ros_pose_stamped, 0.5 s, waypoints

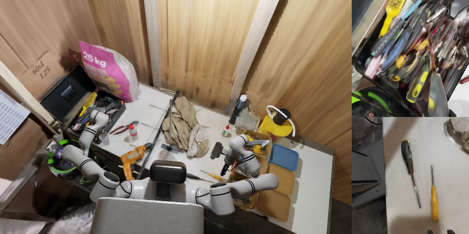R 209 -317 134, -16 5 -99, 91 -37 -17, 27. L 389 481 135, 15 33 -93, 20 -93 -30, 33. Camera -180 -49 1373, 51 3 -86, 8 -100 2
right_pose: {position: {x: 0.2088, y: -0.3173, z: 0.1336}, orientation: {x: -0.825, y: -0.559, z: 0.054, w: 0.067}}
right_gripper: {position: 0.0268}
left_pose: {position: {x: 0.3891, y: 0.4807, z: 0.1351}, orientation: {x: -0.978, y: -0.089, z: -0.091, w: 0.163}}
left_gripper: {position: 0.0328}

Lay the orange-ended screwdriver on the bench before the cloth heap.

right_pose: {position: {x: 0.2087, y: -0.3172, z: 0.1334}, orientation: {x: -0.825, y: -0.559, z: 0.054, w: 0.067}}
right_gripper: {position: 0.0275}
left_pose: {position: {x: 0.3293, y: 0.4720, z: 0.1623}, orientation: {x: -0.978, y: -0.093, z: -0.088, w: 0.165}}
left_gripper: {position: 0.0000}
